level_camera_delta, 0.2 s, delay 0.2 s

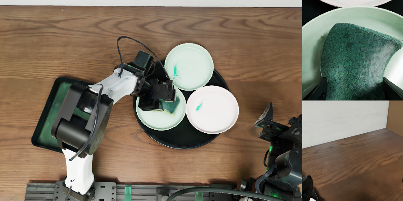R 373 677 195, 36 16 92, 93 5 -37, 96. L 31 868 290, 57 81 -13, -15 -5 -99, 54. Camera 899, -1 95 32, 100 1 0

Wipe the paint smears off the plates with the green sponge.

R500500500 L486504488505482499483
